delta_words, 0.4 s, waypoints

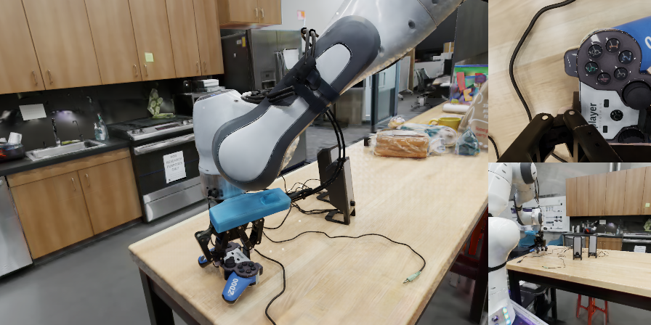R -48 380 522, 2 100 0, -90 2 -45, 51. Camera 413, -2 30 95, 100 8 0

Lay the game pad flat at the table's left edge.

R left 7 down 11 near 1 tipleft 1 close 40
